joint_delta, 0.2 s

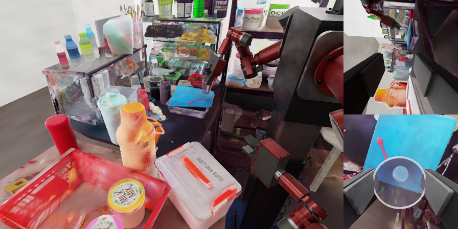R joints 139 -74 45 113 42 -110 -136, 392 -306 179, 34 17 -93, 31 -95 -7, 61. L joints -56 -45 154 -116 149 36 -52, 182 162 157, 60 -80 1, -3 -4 -100, 43. Camera 307 770 675, 22 -79 -57, -96 -26 -1

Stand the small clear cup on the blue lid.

R480521518511497505496497 L500500500500500500500499
